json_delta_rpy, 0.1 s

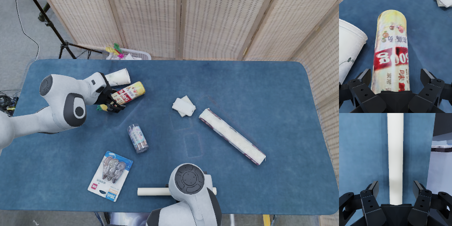R 264 -50 52, -6 3 -100, -100 -8 5, 60. L 626 240 41, 29 -46 -84, -82 -57 3, 85. Camera 242 -17 877, 37 3 -93, 8 -100 0

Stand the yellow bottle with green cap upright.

{"right": {"position": {"x": 5.5, "y": -8.7, "z": 8.6}, "rotation": {"roll": -0.2, "pitch": 0.0, "yaw": -0.1}}, "left": {"position": {"x": -0.1, "y": 0.0, "z": 1.0}, "rotation": {"roll": 0.0, "pitch": 0.3, "yaw": -0.1}}}
